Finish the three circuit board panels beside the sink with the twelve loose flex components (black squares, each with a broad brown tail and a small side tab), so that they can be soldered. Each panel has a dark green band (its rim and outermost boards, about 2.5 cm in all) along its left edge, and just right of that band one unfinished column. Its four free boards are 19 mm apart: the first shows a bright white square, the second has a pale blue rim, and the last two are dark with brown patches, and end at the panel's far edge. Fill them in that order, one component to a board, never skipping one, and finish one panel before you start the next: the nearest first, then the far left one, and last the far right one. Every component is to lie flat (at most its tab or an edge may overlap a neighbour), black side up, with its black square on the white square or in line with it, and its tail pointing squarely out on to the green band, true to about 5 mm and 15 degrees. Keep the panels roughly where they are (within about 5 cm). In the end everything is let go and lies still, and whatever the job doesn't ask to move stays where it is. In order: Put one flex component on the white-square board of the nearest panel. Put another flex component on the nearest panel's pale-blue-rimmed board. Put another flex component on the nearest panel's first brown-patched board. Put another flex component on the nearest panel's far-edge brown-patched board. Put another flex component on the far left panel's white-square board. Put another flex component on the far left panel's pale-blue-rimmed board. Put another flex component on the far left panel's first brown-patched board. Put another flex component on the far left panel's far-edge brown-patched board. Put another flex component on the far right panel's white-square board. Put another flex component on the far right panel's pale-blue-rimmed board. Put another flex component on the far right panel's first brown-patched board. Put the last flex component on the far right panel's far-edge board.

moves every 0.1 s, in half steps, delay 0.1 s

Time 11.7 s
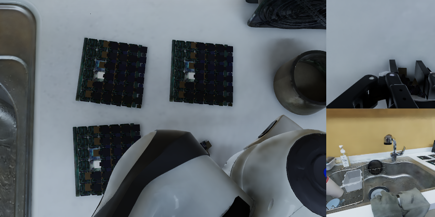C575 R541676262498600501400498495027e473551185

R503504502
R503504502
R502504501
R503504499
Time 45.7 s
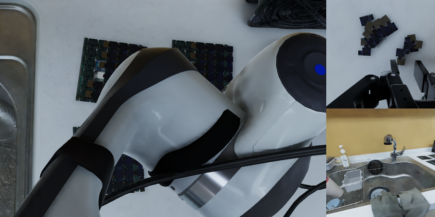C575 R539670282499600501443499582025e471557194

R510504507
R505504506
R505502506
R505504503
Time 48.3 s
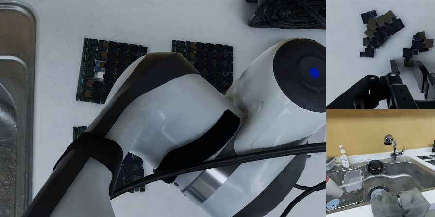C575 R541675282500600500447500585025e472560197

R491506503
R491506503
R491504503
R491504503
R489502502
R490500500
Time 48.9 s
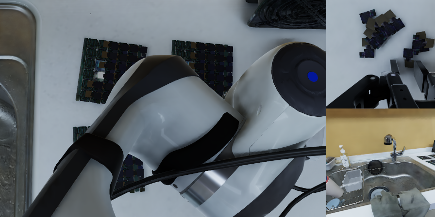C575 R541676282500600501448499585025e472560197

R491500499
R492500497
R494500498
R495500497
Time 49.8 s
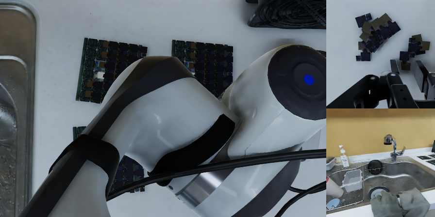C575 R540676282500600502448499586025e471560196

R501500498498500499476
R501500498498500499479
R500502500498500499489
R500500500498500499494
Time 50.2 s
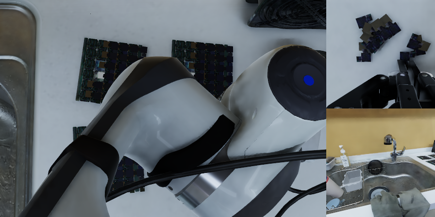C575 R539676282500600502449499586008e471560196

R502500501498500499494
R503500499498500499494
hold
R504500498
R504500498
R504500498
R504500498
R504500498
R504500498
R504500498
R504500498
R504500498
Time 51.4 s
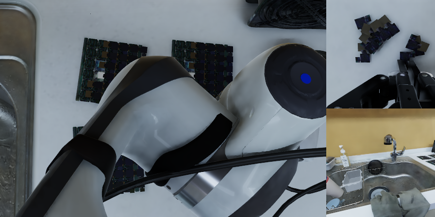C575 R539676282500600501449499586008e471560196

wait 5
R502494501
R504490501
R504478501
R505466503
R497454505502482501492
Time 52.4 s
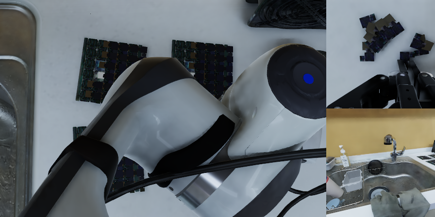C575 R540675281501600500449500586008e471559196

R488446506502466501492
R477454506502452504492
R465464505502444504492
R456476504504440505492
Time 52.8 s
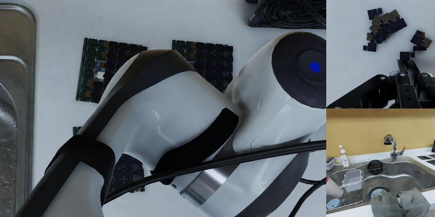C575 R539670282501600499434501575008e471558195

R451482500504440505492
R449486496504440505492
R450484495505438503492
R452484496505438503492
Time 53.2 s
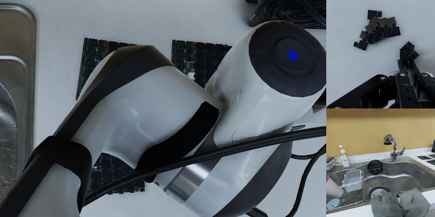C575 R533670282500600498415501553008e470556194

R452482496506438502492
R452482499508438503492
R454484500509438501492
R456484501509438501492
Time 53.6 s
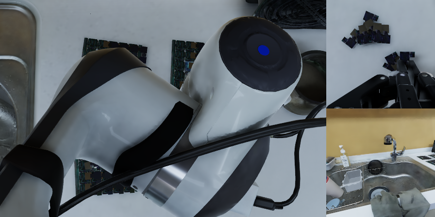C575 R526670282499600497403500526008e468554192

R456484501509440501492
R454484503509440501492
R454484503511438502492
R456484504511438502492
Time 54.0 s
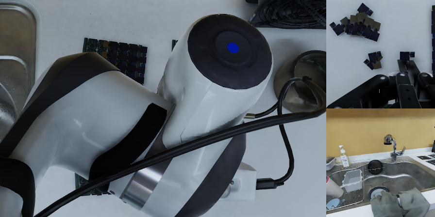C575 R520670282499600496400499497008e467552190

R457486502511438502492
R457484502510438500492
R457484502510438500492
R454484503510438500492
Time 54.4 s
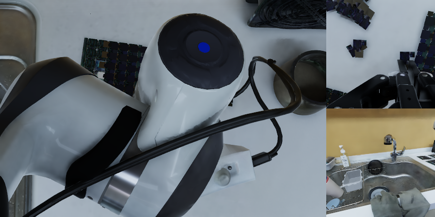C575 R514670281499600496405497468008e466551188

R454484503509438501492
R456484504511438502492
R459484503511440502492
R459484503512440501492
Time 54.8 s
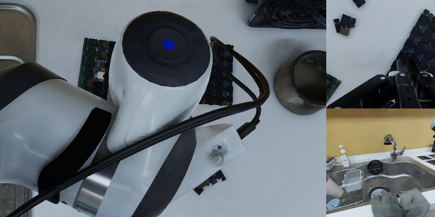C575 R507670281498600495419496442008e465549187

R459484503510438500492
R456484504510438500492
R454482503509438501492
R456482504511438502492
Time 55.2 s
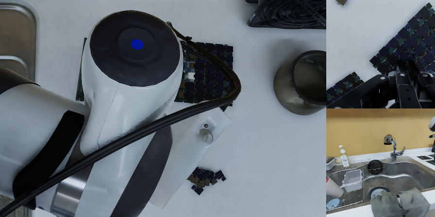C575 R501670281499600495439495421008e464548185

R456484504511438502492
R459484503512438501492
R459484503510442500492
R469484503510456500492
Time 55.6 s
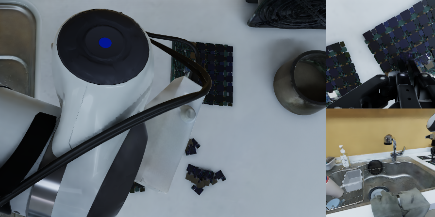C575 R495670281499600495465495406008e463547184

R473484503510456500492
R477486506510456500492
R479486505511460502492
R484492506511460502492
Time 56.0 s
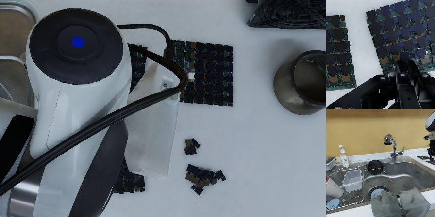C575 R491670281499600494484494401008e463547184

R487496505511458502492
R489498505510460500492
R491500506510470500492
R492500509510482500492
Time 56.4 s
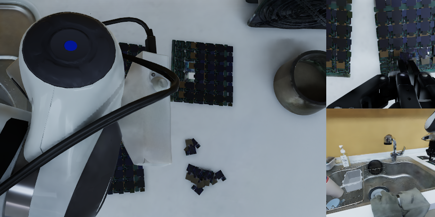C575 R490672280500600494501494400008e463547183

R493496510509488501492
R496494509509492501492
R498492511509494501492
R496492512509494501492
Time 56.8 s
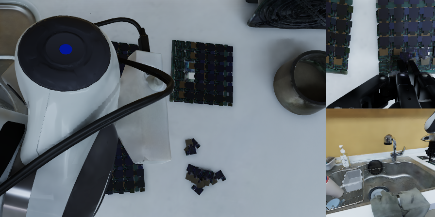C575 R490672280500600494503494400008e463547183

R496492512509494501492
R496492512509494501492
R496492509509496501492
R497494505507498500492
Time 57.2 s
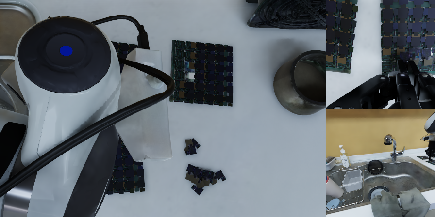C575 R490672281500600497506497400008e463546183

R496494499
R495494497
R496494495
R497496498
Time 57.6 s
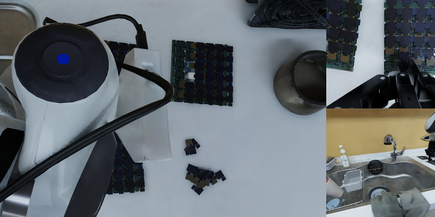C575 R490671281500600499506499400008e463546182

hold
hold
hold
hold
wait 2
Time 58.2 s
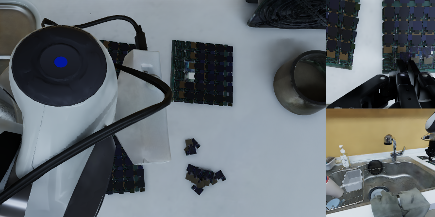C575 R490671281500600499506499400008e463546182

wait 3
R502508504
R504514505
R504516505
R504518505
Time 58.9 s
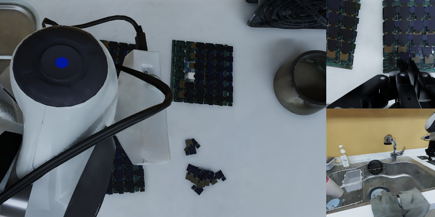C575 R490672281500600499506499400008e463546182

R504516505
R505514503
R505512503
R505510503
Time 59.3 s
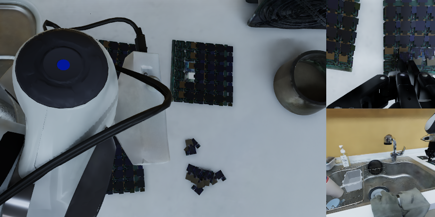C575 R489673281499600499506499400008e463546183

R505510503
R505508503
R503506502
R503506502
R503506502
R503506502
R503504502
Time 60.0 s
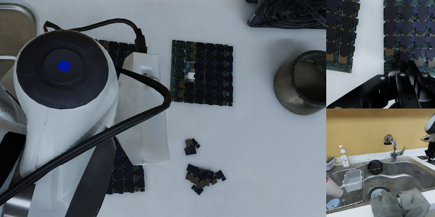C575 R489674281499600499506499400008e464547183

R503502502
R503500502
R502498504
R502498504
R501498503
hold
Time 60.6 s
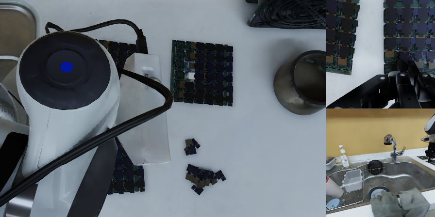C575 R490674281499600499506499400008e464547183

hold
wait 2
R500500500499500502529
R500500500499500502529
R500500500499500502528
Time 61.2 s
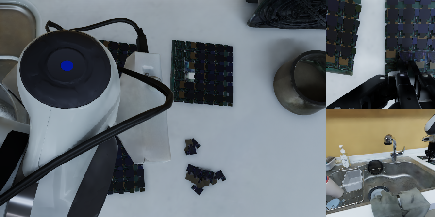C575 R490674282499600499506500400018e464547184

R499500497497500501518
R499498497497500501509
R498498496
R498498496
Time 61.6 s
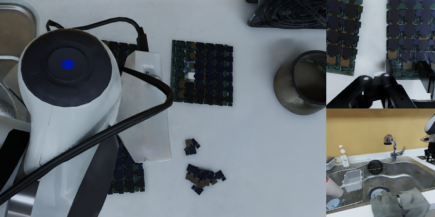C575 R490675282499600499506499400036e464547184

R498498496
hold
hold
hold
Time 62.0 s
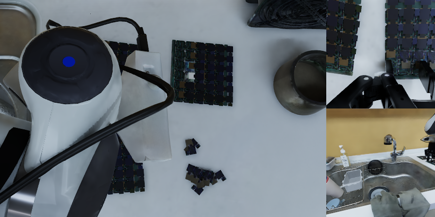C575 R490674282499600498506498400036e464547184

hold
R500494500
R500486500
R500476500
R498466499
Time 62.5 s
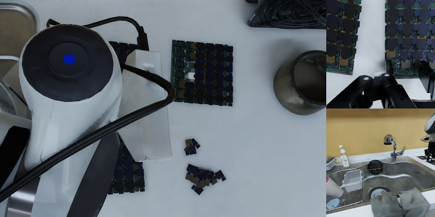C575 R490674282499600498506498400036e464547184

R502462497503516499500
R506460495503532499500
R513468492501546498500
R517478493500554500500
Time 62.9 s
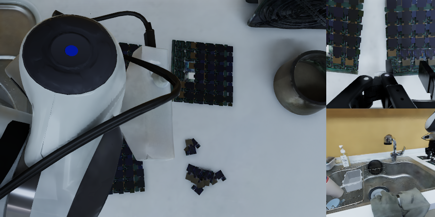C575 R492669282499600499496499400036e463546183

R522486493500556500500
R525492495500558500500
R527494497500558500500
R528496498502558501500
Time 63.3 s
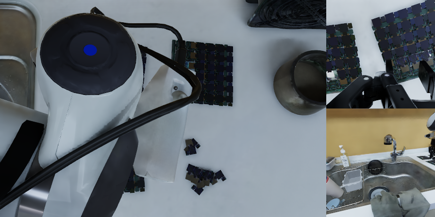C575 R496668282499600499469499405036e464546182

R527498499502558501500
R529500500502558501500
R529502503500560500500
R528502505500560500500
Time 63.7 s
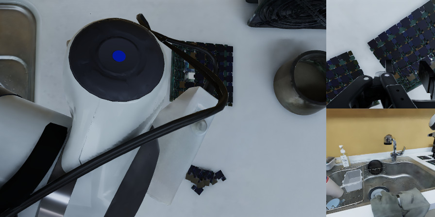C575 R501667281499600500444499417036e464546182

R530504506500558500500
R530504506500558500500
R531504504500558500500
R531502504500558500500
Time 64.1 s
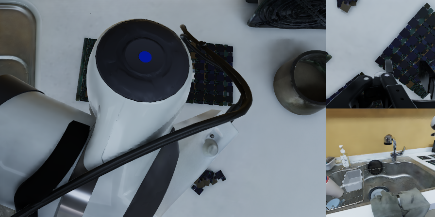C575 R506667282499600500423499436036e465547184

R531502504500560500500
R531502504499560502500
R531502504499558502500
R533504506500558500500
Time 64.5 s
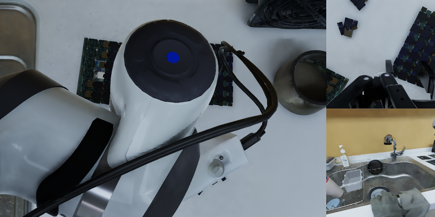C575 R511667282499600500408499460036e466548185

R533504506500558500500
R533504506500560500500
R533504506500560500500
R533504506500558500500
